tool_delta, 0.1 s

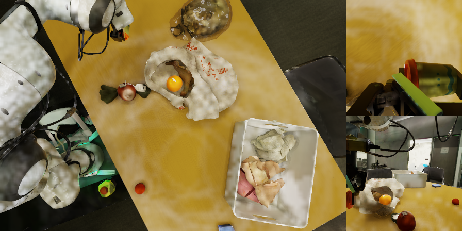R -192 732 390, -2 100 3, 19 -3 98, 61. Camera 886, 1 100 7, 100 -1 0

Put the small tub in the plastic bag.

R435447491498515516460
